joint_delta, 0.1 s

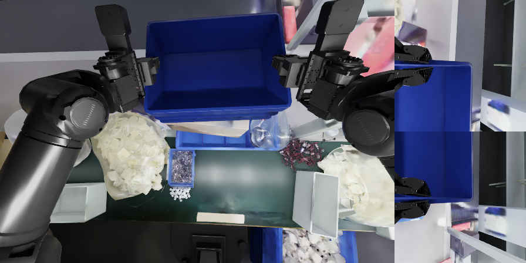R joints 48 -162 -37 -57 -154 34 -18, 748 -205 460, 72 3 -69, 3 -100 0, 4. L joints 57 166 50 -42 153 42 30, 757 177 453, 71 2 -71, 3 -100 0, 4. Camera 445 -1 920, 18 7 -98, 1 -100 -7

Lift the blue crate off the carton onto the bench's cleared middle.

R461512498474485522483496 L462478507459519512529496
